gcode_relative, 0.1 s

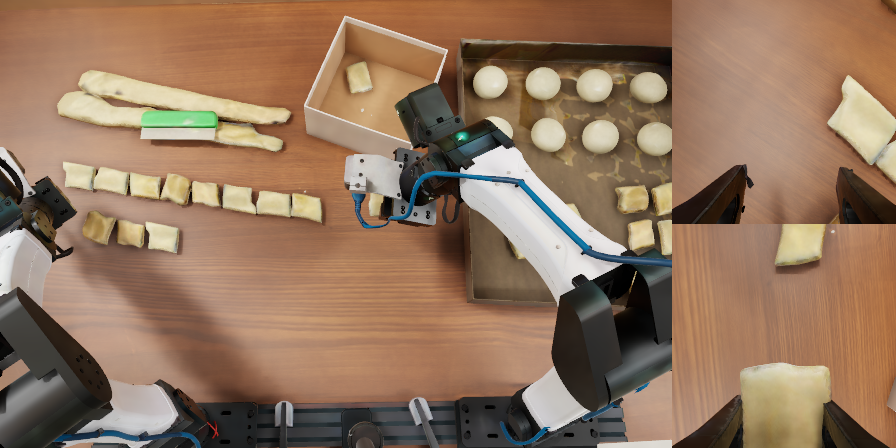R 315 -50 112, 5 37 -93, 99 -10 1, 37. L 336 491 81, 50 36 -78, 58 -81 0, 45. Camera 38 27 919, 29 0 -96, -2 -100 -1

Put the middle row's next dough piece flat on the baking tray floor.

T1 G91 G1 X1.0 Y-14.3 Z1.6 A-0.2 B0.1 C0.5 S35.2
T2 G91 G1 X0.0 Y0.0 Z0.0 A0.0 B0.0 C0.0 S45.2
